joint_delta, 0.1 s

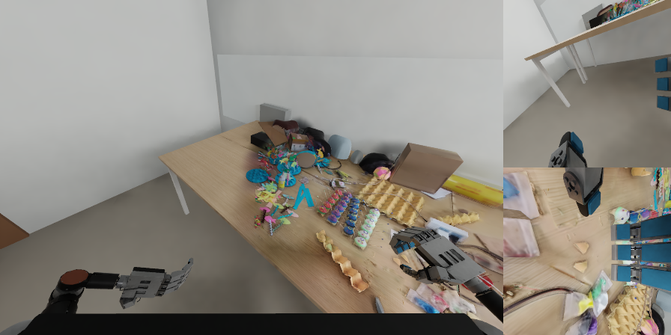R joints 104 -18 15 72 -113 -69 2, 424 -585 75, 22 1 -98, -94 28 -21, 33, tips -99 -64 137, -98 -109 134, -73 -127 132, -47 -143 128. L joints -80 -76 -121 74 -68 -101 8, 457 433 -93, 88 28 -37, 28 -96 -5, 144, tips -104 36 147, -157 205 127, -127 221 126, -95 235 127. Torso joints 505. Base. Camera 123 1 729, 81 0 -58, 0 -100 0

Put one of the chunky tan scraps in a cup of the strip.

R574498467425413496606501t499499500i500500500r500500500 Lt500500500 B500500500
